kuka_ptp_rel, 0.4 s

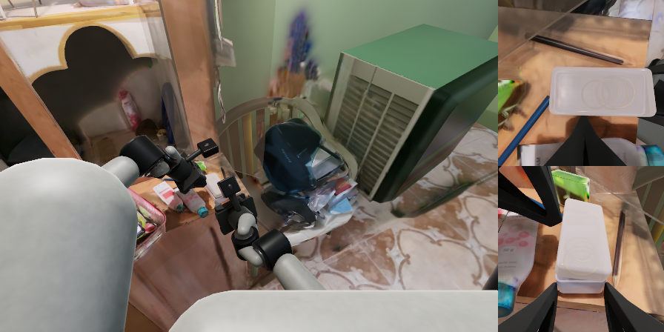R joints 22 4 -41 -107 -15 26 4, 472 137 14, 77 49 -40, 54 -84 1, 40. L joints -11 54 -21 -118 8 50 -46, 511 196 44, 27 -40 -88, -84 -55 0, 0. Torso joints 635. Base. Camera 66 61 578, 69 1 -72, 0 -100 -1

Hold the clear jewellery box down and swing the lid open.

R: PTP_REL {A1 -0.17, A2 0.12, A3 -0.06, A4 -0.24, A5 0.15, A6 0.26, A7 -0.03}
R: GRIP(28.7)
L: PTP_REL {A1 -1.91, A2 -1.05, A3 -0.60, A4 -0.35, A5 -0.11, A6 2.03, A7 -0.07}
